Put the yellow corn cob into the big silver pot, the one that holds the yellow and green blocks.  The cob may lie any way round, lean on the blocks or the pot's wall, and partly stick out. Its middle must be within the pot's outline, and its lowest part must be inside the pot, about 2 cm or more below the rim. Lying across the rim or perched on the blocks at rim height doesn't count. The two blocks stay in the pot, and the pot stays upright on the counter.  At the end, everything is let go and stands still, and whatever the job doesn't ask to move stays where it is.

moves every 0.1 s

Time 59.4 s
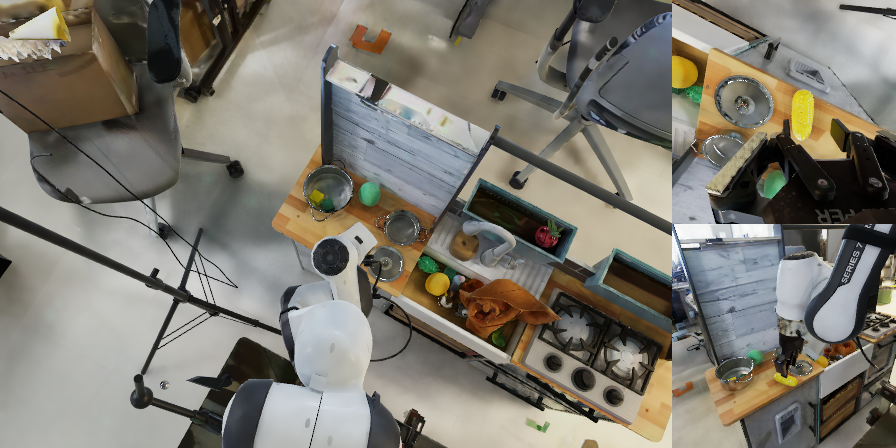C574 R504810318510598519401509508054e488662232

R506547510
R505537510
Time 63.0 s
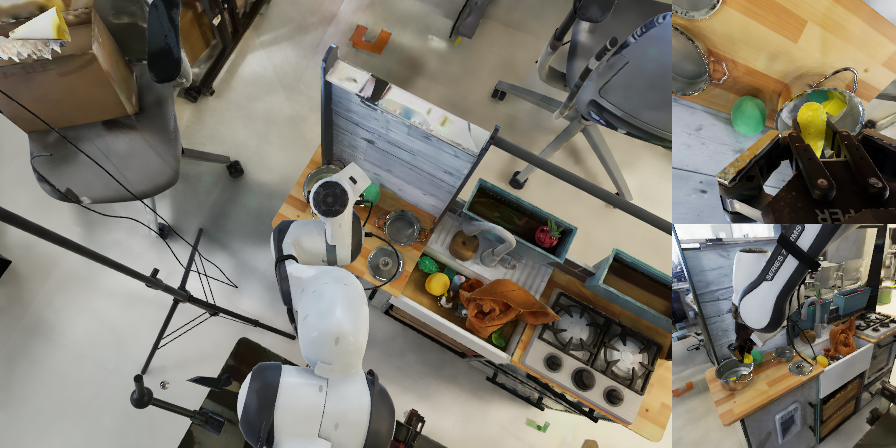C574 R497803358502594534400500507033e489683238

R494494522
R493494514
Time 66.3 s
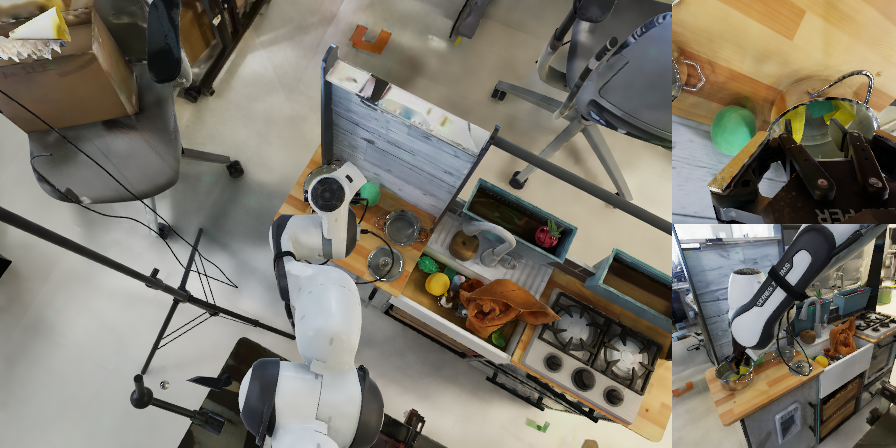C574 R495814361501595531400499507050e487697239

R498487508503500499500
R498472504503500499500
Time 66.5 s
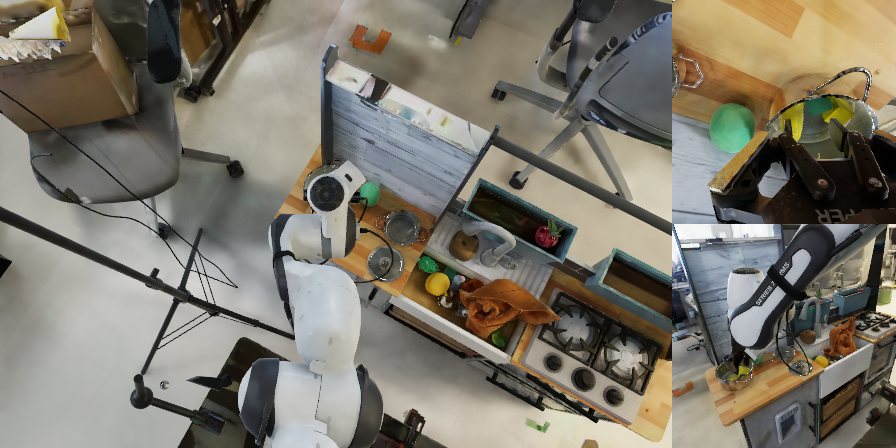C574 R494813362502595532400500506050e486697239

R499457500
R499446493
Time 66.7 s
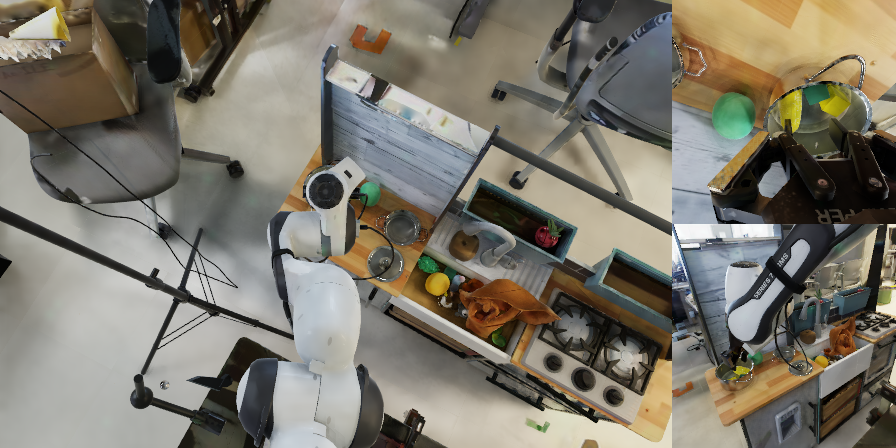C574 R494810363502594533400500506050e486695239

R499440486
R499444481500501500540
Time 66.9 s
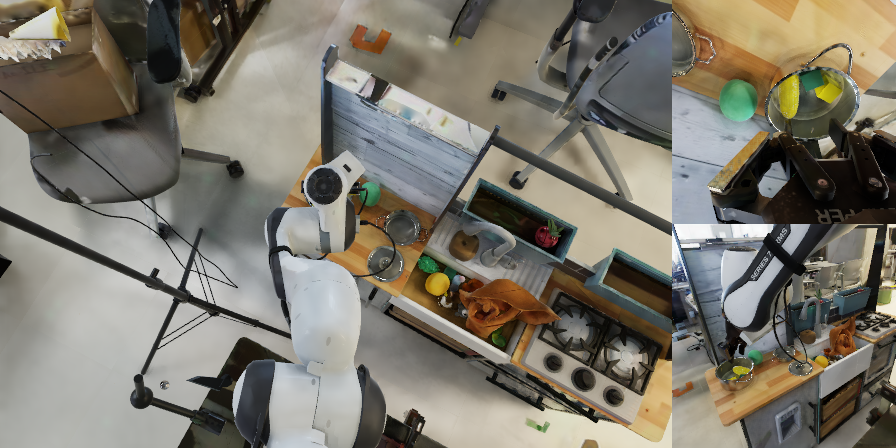C574 R494799364502594534400501505051e487685239

R499450477500501501540
R500468479500502501537
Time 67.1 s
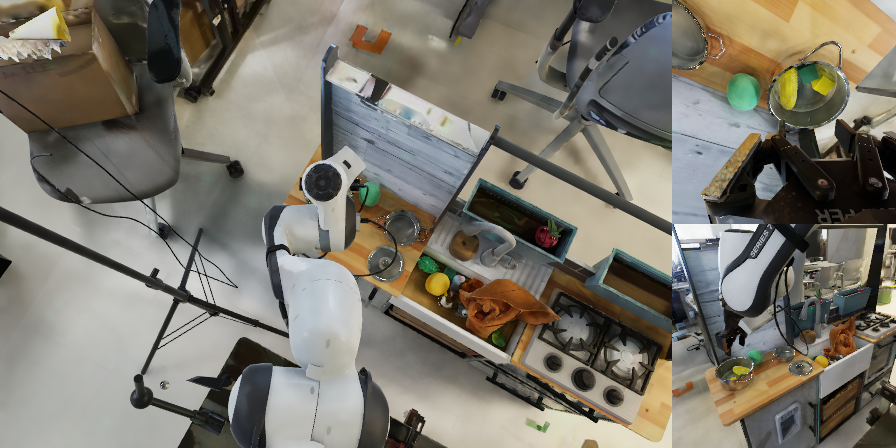C574 R494792362503594534400501505068e487678237

R499483483500502501527
R498493487501502501517
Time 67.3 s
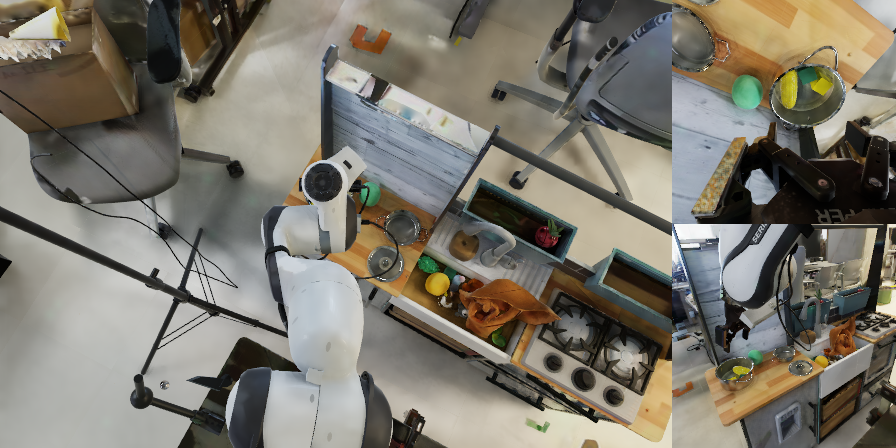C574 R494789360503594533400501505087e487674236

R498499492501502501507
R499499495
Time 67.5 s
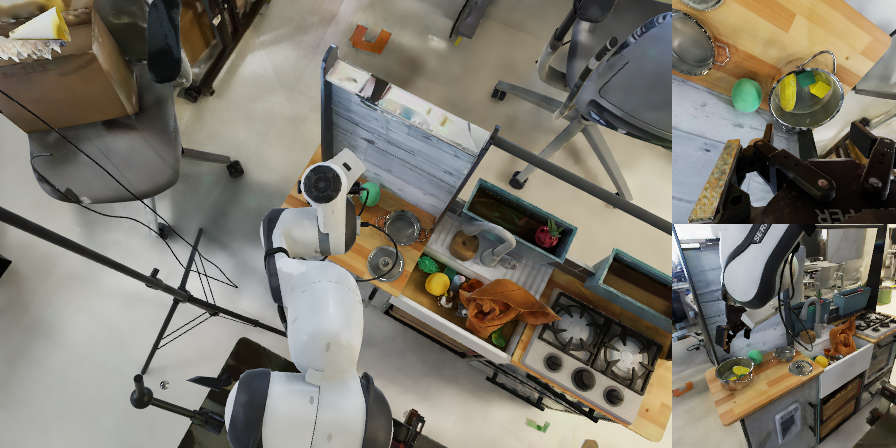C574 R494790359502595532400501505090e487673236

R500498497
R500497499
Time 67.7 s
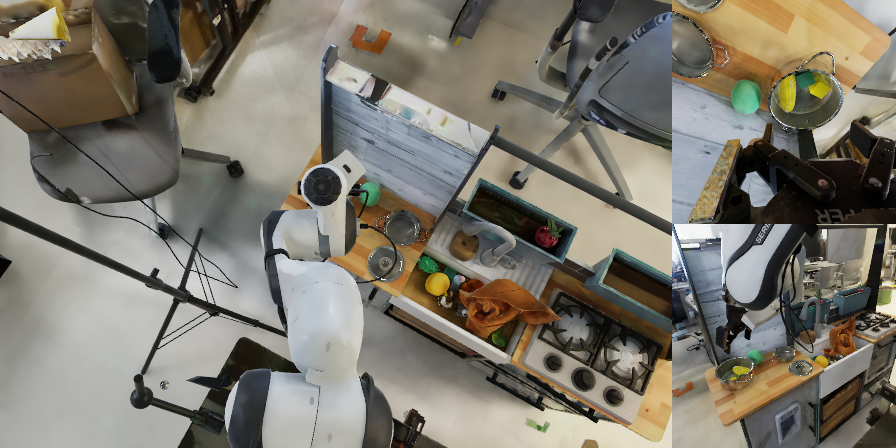C574 R493790358502594533400500506090e487672236

R501496499
R501497500
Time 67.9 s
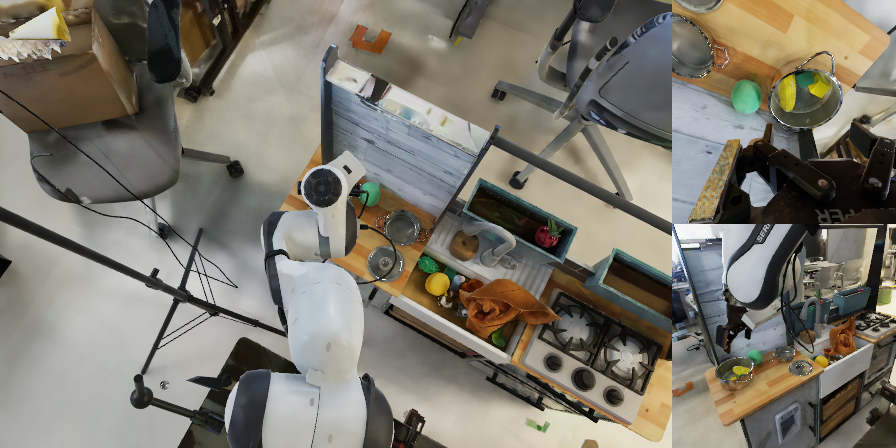C574 R493789358502594533400500507090e487672236

hold
hold
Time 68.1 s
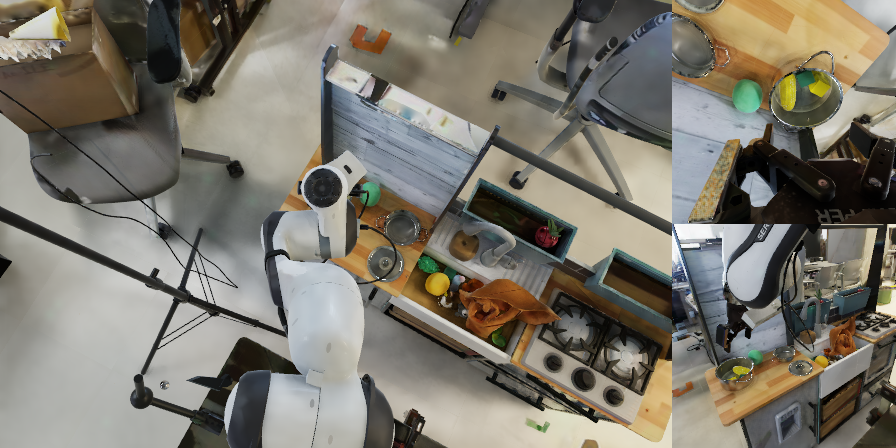C574 R494789358502594534400500507090e488671236

hold
hold
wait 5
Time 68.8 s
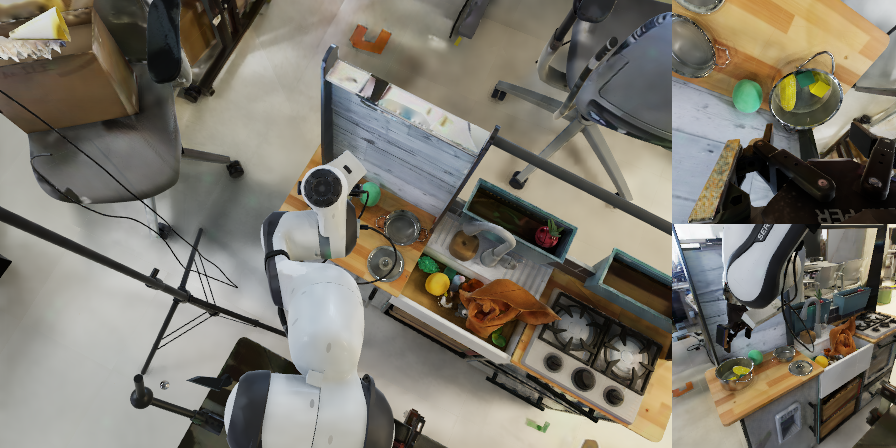C574 R494789358502594534400500507090e488671236

hold
hold
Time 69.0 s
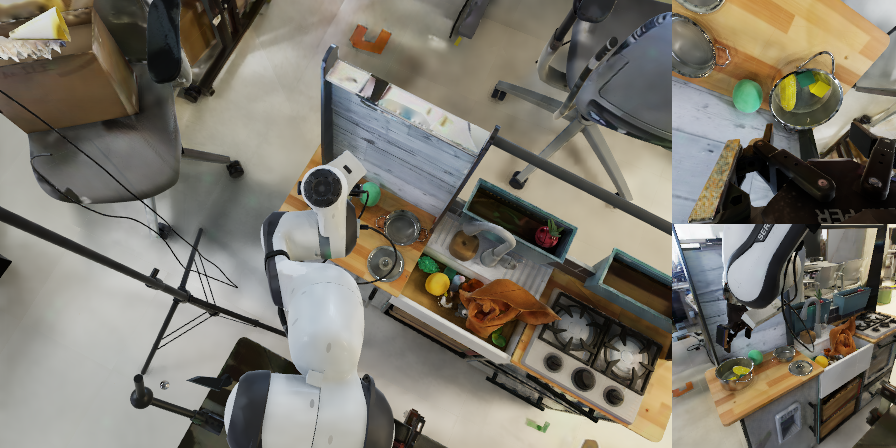C574 R494789358502594534400500507090e488671236

hold
hold
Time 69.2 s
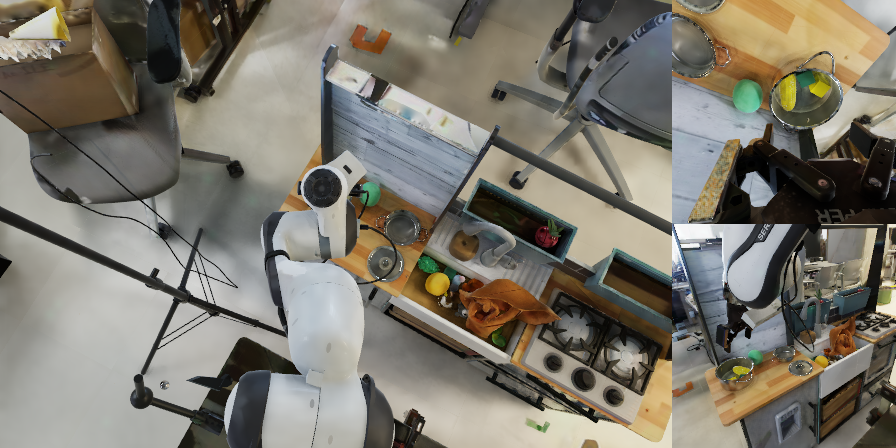C574 R494789358503594534400500507090e488671236

hold
hold
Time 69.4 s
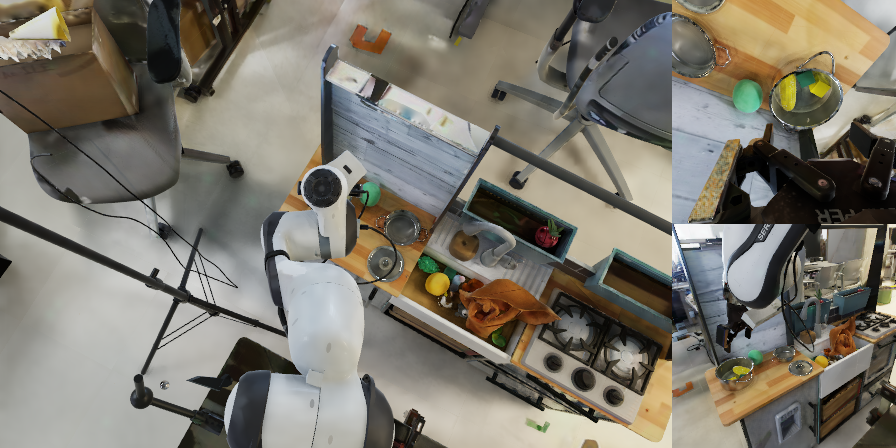C574 R494789358503594534400500507090e488671236

done
